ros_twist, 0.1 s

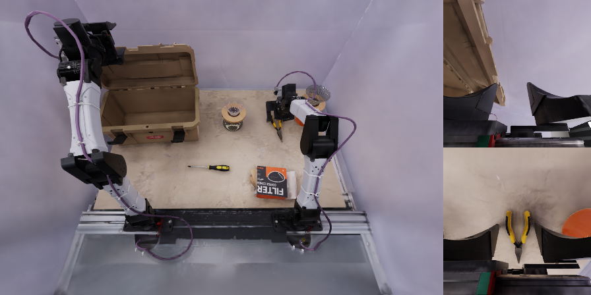R 525 -290 18, 50 5 -87, 9 -100 0, 85. L 527 365 463, 96 14 -24, 23 3 97, 70. Camera -110 11 854, 48 -1 -88, 0 -100 1

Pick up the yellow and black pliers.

right_twist: {linear: {x: -0.003, y: -0.001, z: 0.000}, angular: {x: 0.00, y: 0.00, z: 0.00}}
right_gripper: {position: 0.086}
left_twist: {linear: {x: -0.037, y: -0.004, z: 0.029}, angular: {x: 0.03, y: -0.05, z: -0.02}}
left_gripper: {position: 0.070}
